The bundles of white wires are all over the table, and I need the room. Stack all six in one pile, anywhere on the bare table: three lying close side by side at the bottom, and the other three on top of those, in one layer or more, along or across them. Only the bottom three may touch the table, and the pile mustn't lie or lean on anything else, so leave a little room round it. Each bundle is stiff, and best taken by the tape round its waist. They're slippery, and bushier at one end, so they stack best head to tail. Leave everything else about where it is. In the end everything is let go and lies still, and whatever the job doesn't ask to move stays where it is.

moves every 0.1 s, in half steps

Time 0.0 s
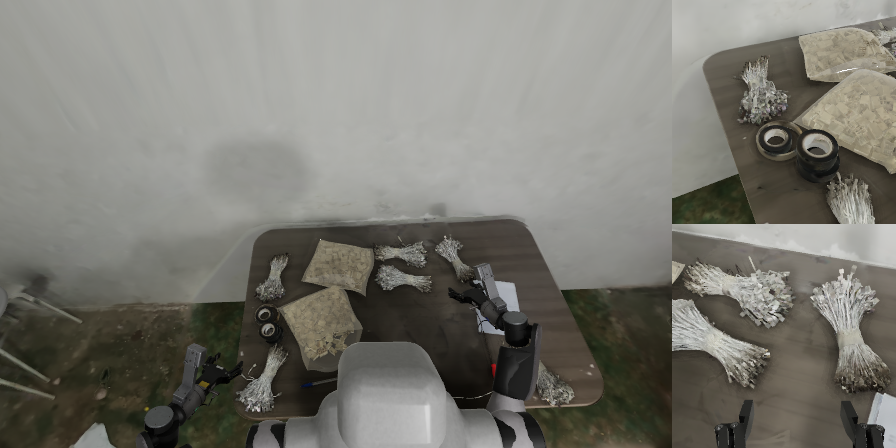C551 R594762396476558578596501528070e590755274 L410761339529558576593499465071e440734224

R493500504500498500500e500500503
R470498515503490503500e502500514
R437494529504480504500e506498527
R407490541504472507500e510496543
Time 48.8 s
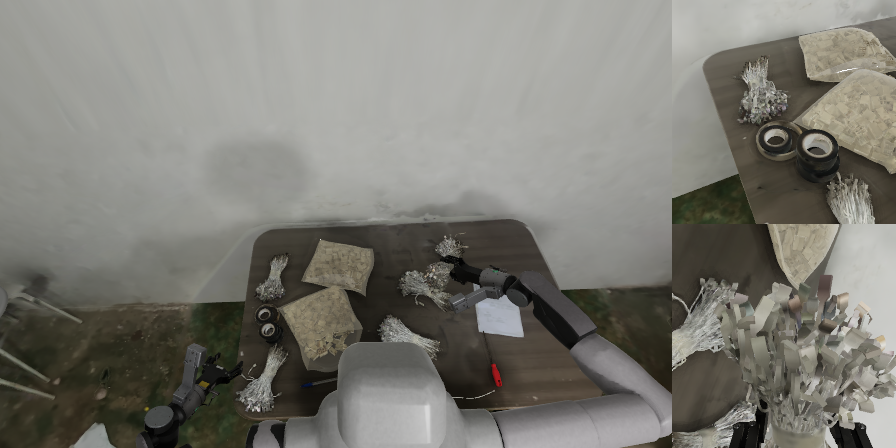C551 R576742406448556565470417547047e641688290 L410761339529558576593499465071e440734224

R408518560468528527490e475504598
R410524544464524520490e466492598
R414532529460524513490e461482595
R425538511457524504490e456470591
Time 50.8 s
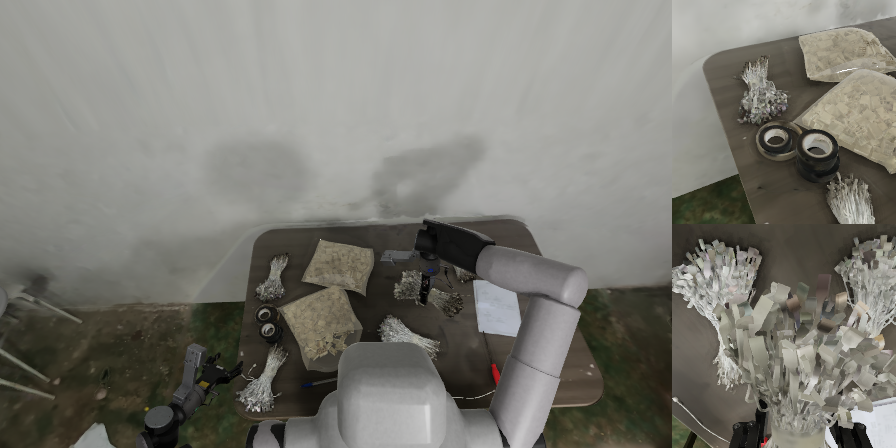C551 R562751382514599491549501587047e597648332 L410761339529558576593499465071e440734224

R504492502e493494498
R504496504
R504498504
R503498503
R504498504
R503498503
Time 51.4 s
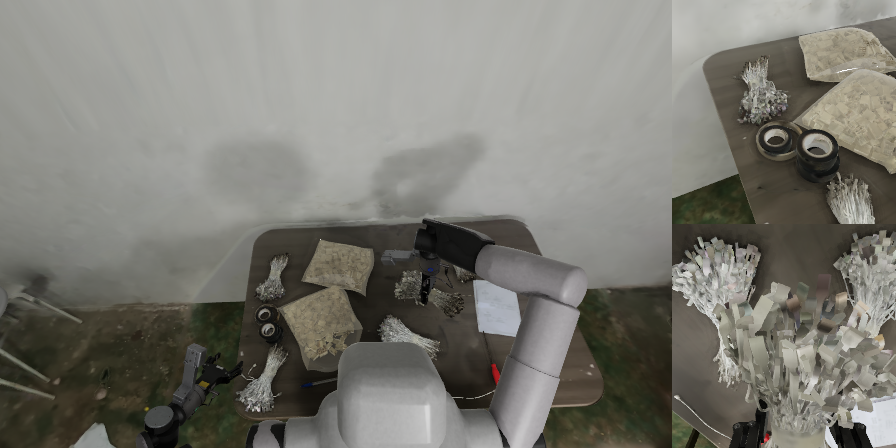C551 R563750382515598491550501587047e596648333 L410761339529558576593499465071e440734224

hold
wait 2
R501530501
R500560503
R497568494
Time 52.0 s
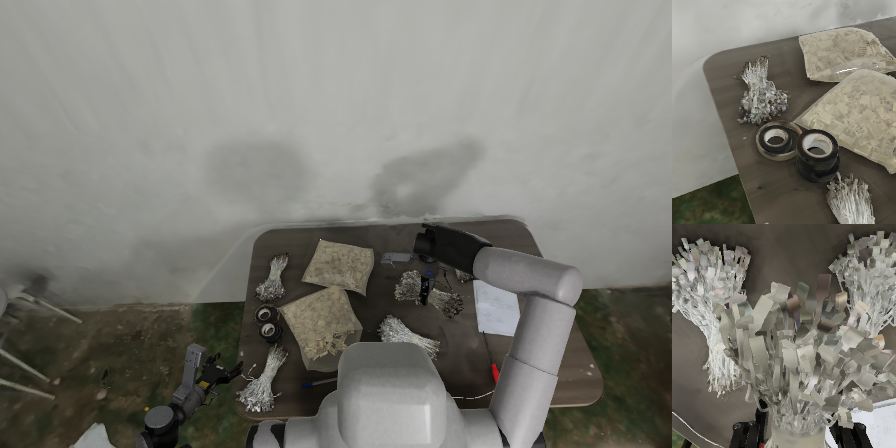C551 R563757383516598492549499587047e596652335 L410761339529558576593499465071e440734224

R497568494
R499572499
R497568497
R497568497
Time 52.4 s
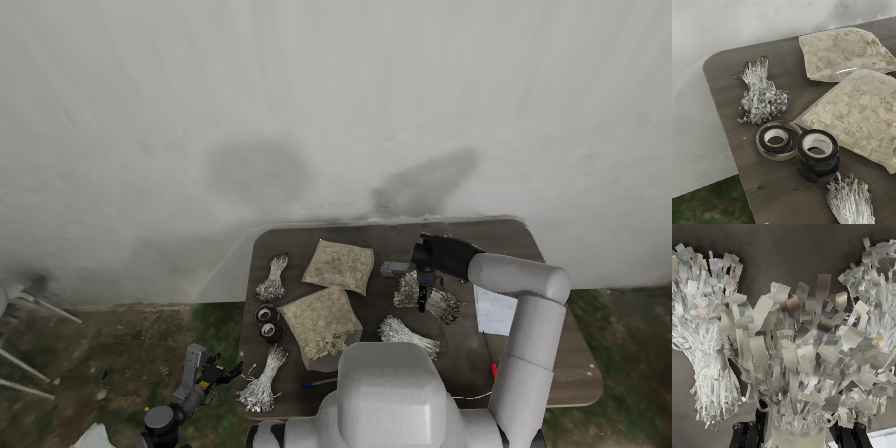C551 R564770384516598492549499587047e596660338 L410761339529558576593499465071e440734224

R497572497e505556517
R497568494e505554514
R497570494
R497574497
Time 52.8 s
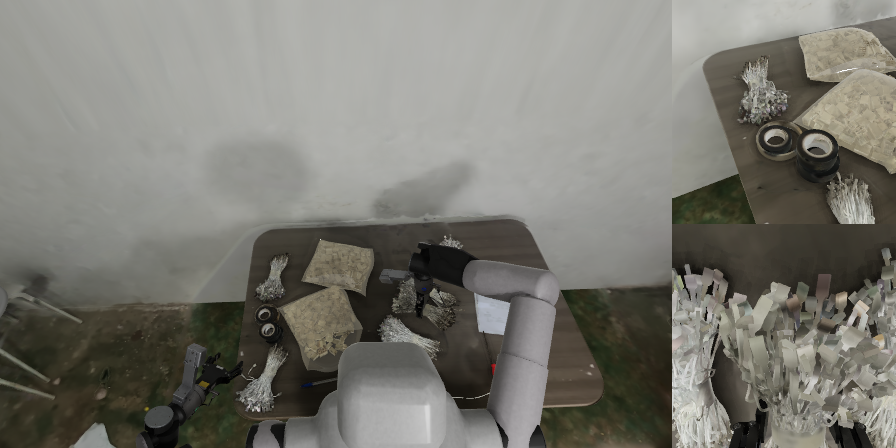C551 R564783384516598492550499587047e596669341 L410761339529558576593499465071e440734224

R497556494
R495534491
R494520497
R496512498500502503520
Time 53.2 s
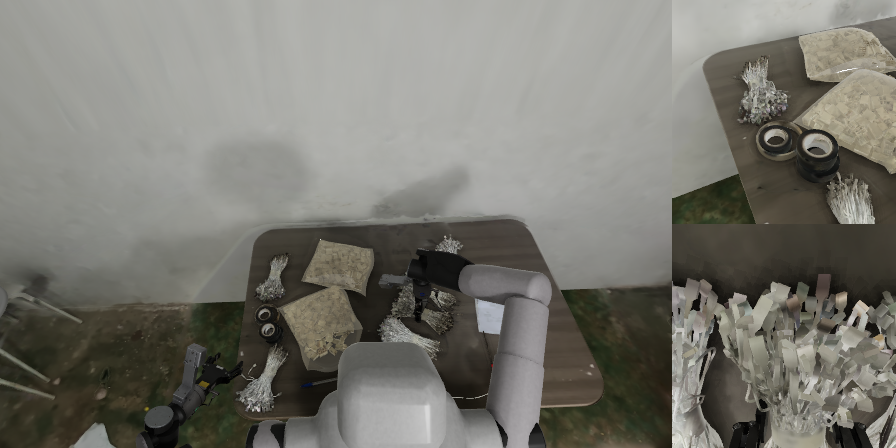C551 R564789384516598492550499587047e595674343 L410761339529558576593499465071e440734224

R497504497500502503520
R497502497500502500518
R496502496500500500505
R496502496
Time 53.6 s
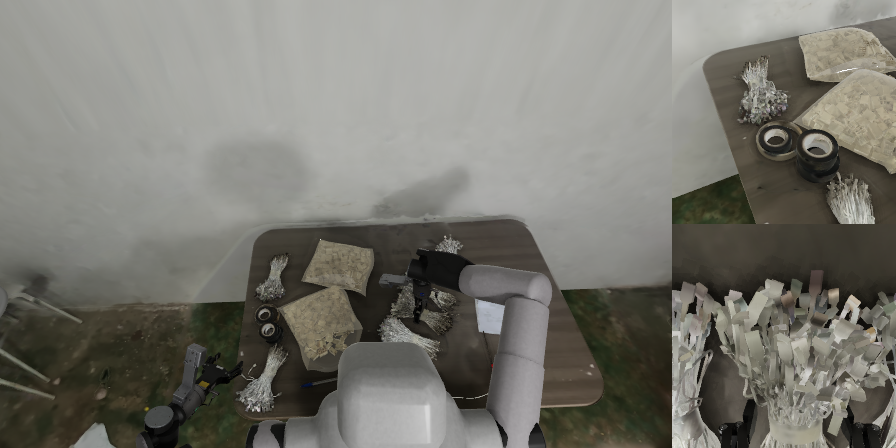C551 R564789384515598492550499586065e596674343 L410761339529558576593499465071e440734224

R497504494
R499502496
R496484498
R494466503
